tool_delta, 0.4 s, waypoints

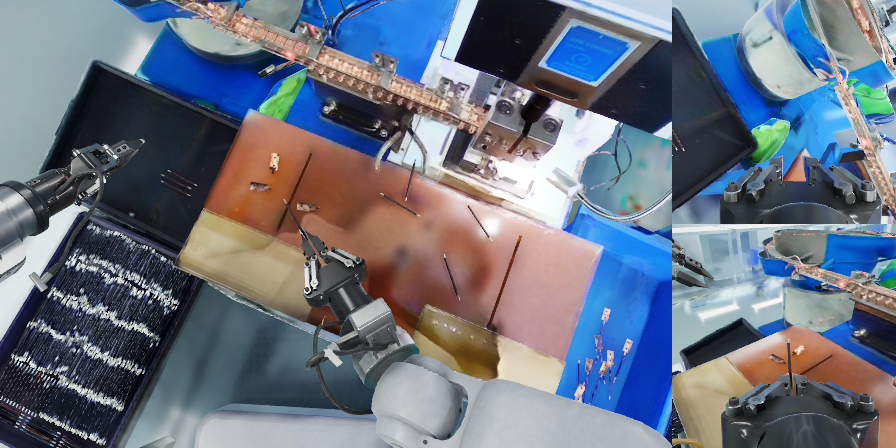R -46 694 182, -46 44 77, 86 0 52, 3. L -291 653 300, 41 59 69, 63 -73 25, 21. Camera 771, 0 96 27, 100 0 0

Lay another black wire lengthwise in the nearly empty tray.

R552471560499505502497 L406558512482498514501
